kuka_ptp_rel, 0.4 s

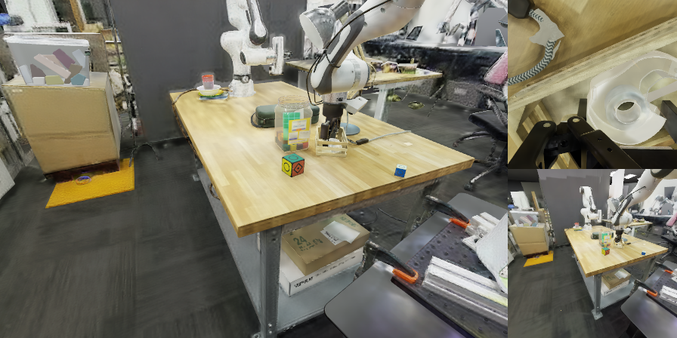R joints -16 48 -4 -96 5 143 -44, 621 -230 20, -3 0 -100, -32 95 1, 71. Camera 24 560 453, 71 -50 -50, -59 -81 -2

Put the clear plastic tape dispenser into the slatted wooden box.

PTP_REL {A1 -0.02, A2 -0.05, A3 0.06, A4 -0.17, A5 -0.11, A6 0.23, A7 -0.23}
GRIP(31.7)
